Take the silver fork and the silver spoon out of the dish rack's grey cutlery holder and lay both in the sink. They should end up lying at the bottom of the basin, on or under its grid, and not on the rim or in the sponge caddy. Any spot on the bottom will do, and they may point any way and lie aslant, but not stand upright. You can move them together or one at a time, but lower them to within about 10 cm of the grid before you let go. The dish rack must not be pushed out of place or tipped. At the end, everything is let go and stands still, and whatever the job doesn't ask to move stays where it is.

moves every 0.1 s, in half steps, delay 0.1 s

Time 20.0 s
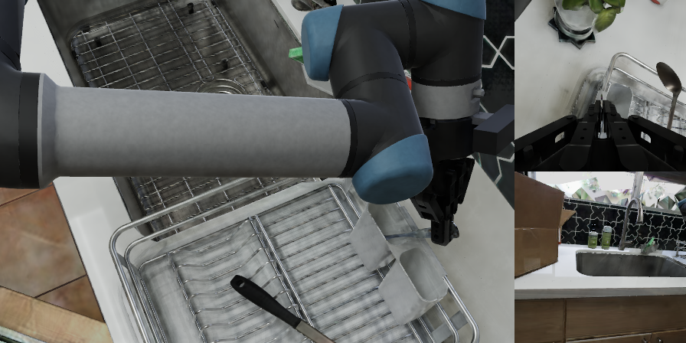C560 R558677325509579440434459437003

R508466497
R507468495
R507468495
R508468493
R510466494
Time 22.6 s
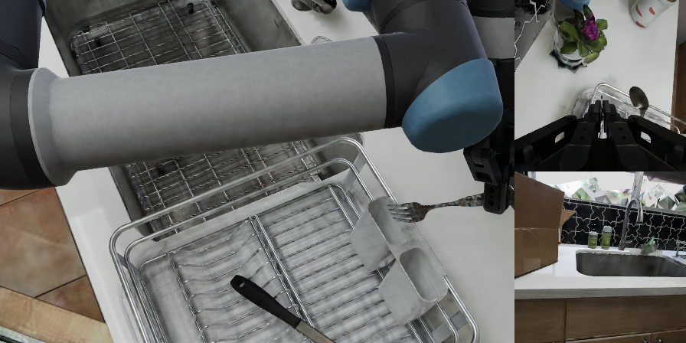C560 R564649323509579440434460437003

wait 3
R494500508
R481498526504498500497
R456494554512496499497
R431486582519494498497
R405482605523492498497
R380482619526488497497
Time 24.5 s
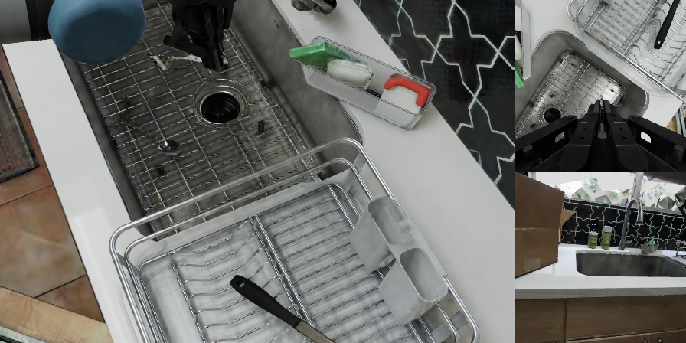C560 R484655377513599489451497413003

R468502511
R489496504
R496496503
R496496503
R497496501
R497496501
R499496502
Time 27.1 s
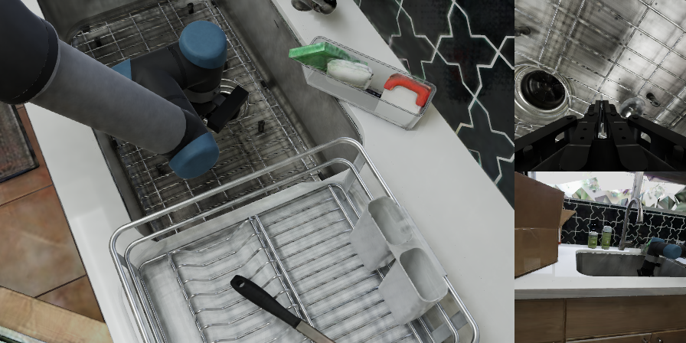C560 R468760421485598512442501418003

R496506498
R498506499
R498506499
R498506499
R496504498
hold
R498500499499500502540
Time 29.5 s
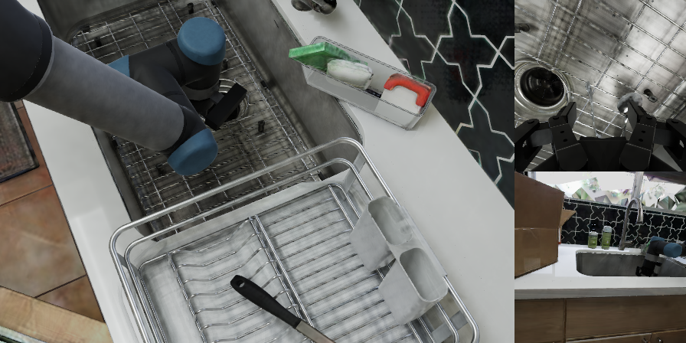C560 R468756420484598511443500418060

R485306471497472492500
R468276456495466491500
R451274445495464491500
R440296440496466494500
R439338446498472495500
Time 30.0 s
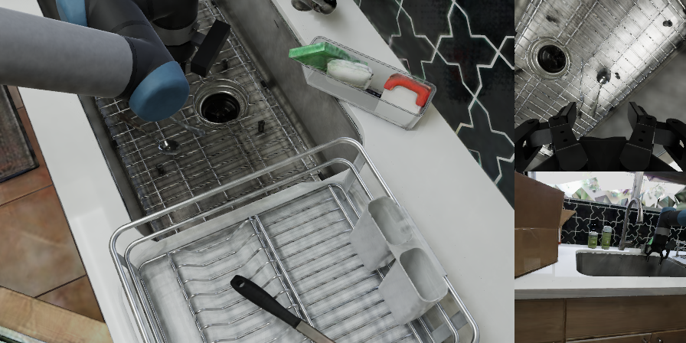C560 R461713412487599505463500407060

R457398461499482497500
R478456481498492499500
R495492493
R499504497
hold
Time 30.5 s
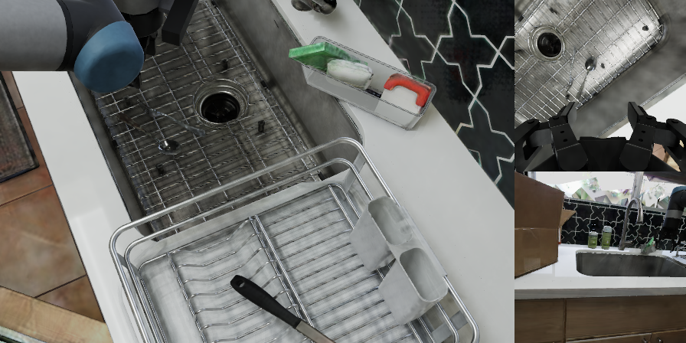C560 R454695406488599503473500404060

hold
hold
hold
hold
hold
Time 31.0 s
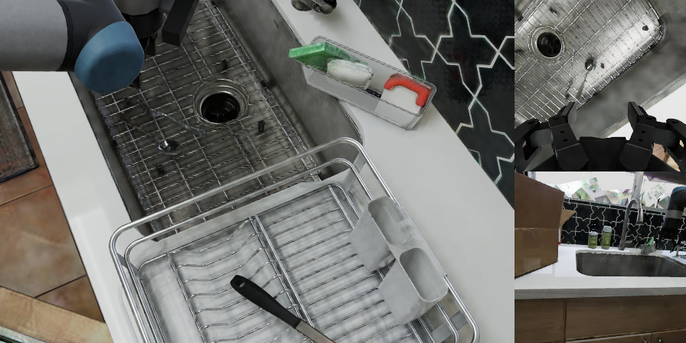C560 R454695406488599503474500404060

hold
hold
hold
hold
hold
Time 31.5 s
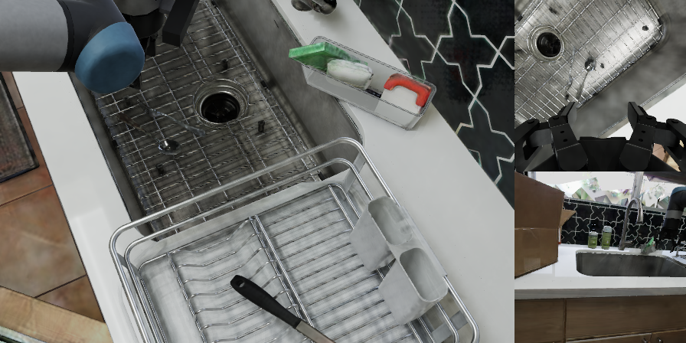C560 R454695406488599503474500404060

hold
hold
hold
hold
hold
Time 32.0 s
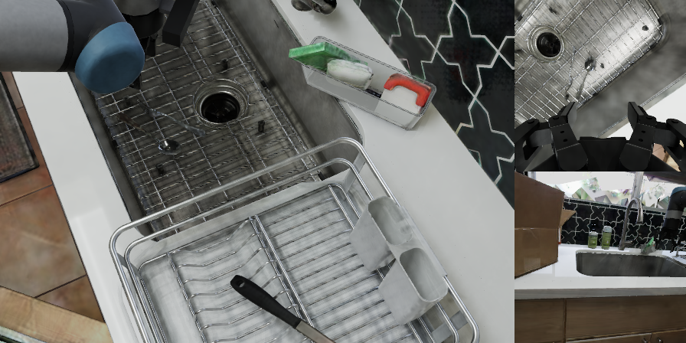C560 R454695406488599503474500404060

done
